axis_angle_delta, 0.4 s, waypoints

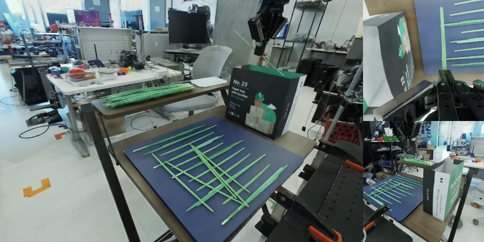R 582 -83 311, 11 -10 -99, 10 99 -9, 5. Camera 290 437 361, 68 -57 -46, -62 -78 4

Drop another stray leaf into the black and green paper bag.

position: 1.7 -9.2 2.1; rotation: -0.20 -0.97 0.15 9.5; gripper: 0.0
